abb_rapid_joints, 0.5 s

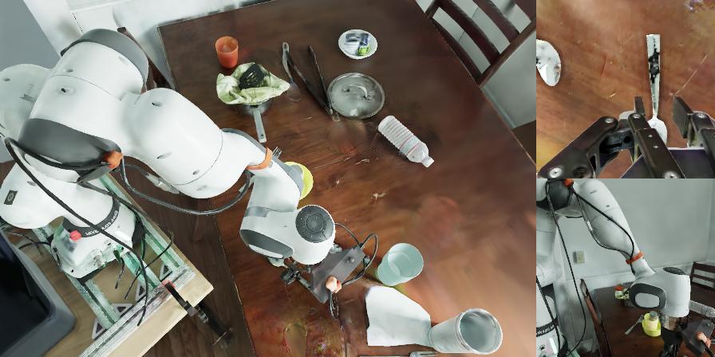R joints -61 22 3 -131 2 153 -152, 279 -448 77, 1 1 -100, -100 -5 -1, 32. Camera 46 -565 1088, 31 31 -90, 72 -70 0
MoveAbsJ [-60.5,21.8,2.6,-131.5,2.2,152.9,-151.5], vmax, fine, tool0;
g_MoveTo 32.1;

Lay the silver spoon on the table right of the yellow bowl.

MoveAbsJ [-65.8,24.4,6.5,-129.3,-2.9,153.2,-152.5], vmax, fine, tool0;
g_MoveTo 32.3;
